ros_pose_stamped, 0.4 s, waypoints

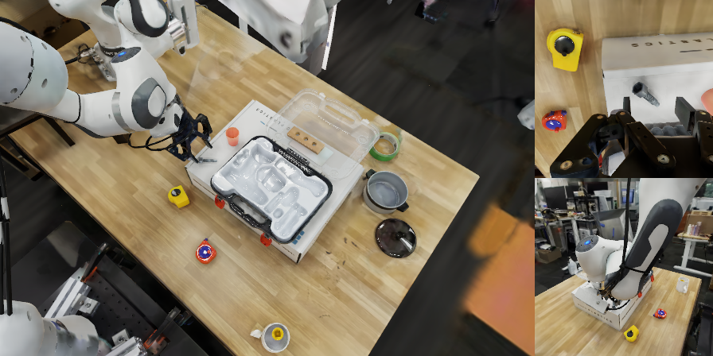R 557 113 152, 10 -33 -94, 99 0 11, 56. Camera 269 -351 1001, 36 28 -89, 62 -78 1
pose: {position: {x: 0.5567, y: 0.1129, z: 0.1520}, orientation: {x: 0.703, y: 0.689, z: -0.083, w: 0.156}}
gripper: {position: 0.0561}

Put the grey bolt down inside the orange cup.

pose: {position: {x: 0.5510, y: 0.1126, z: 0.1406}, orientation: {x: 0.522, y: 0.812, z: -0.109, w: 0.237}}
gripper: {position: 0.0460}
